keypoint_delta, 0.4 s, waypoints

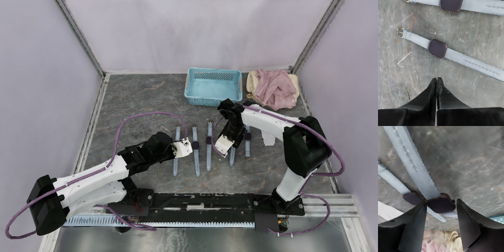R 191 813 414, 0 100 0, -82 0 57, 43. L -106 776 332, 45 72 53, 27 45 -85, 3. Camera 869, -3 87 50, 100 3 0

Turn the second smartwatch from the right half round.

R495537502494499510508499494 L500500500501502496499498504
